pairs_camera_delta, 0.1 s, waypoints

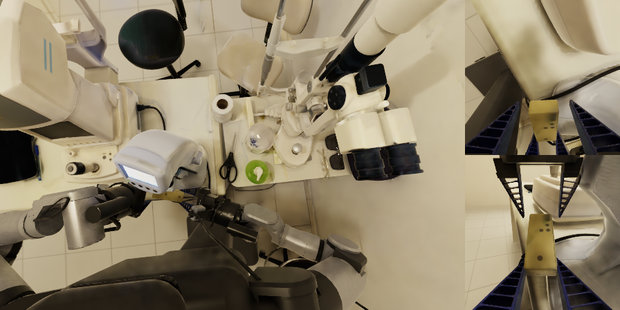R -196 156 717, -94 -23 24, 23 -97 -3, 41. L -298 131 690, 5 -1 100, 24 -97 -2, 73. Camera 761, -1 -10 -99

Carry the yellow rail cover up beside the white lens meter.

R: position x=-45 y=-11 z=-14 rotation rx=-0.3 ry=-0.6 rz=+0.4 grip=-41 | L: position x=+0 y=+0 z=+0 rotation rx=-0.1 ry=-0.1 rz=-0.1 grip=+1
